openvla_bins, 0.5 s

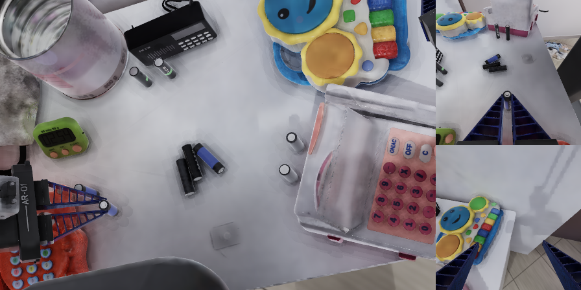R 267 -187 703, -14 -55 82, 87 -46 -16, 103. L -151 79 863, 96 -9 27, 16 95 -26, 13. Camera 835, -30 -24 -92

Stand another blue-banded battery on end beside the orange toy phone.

128 128 128 128 128 128 255 112 135 135 110 134 59 0
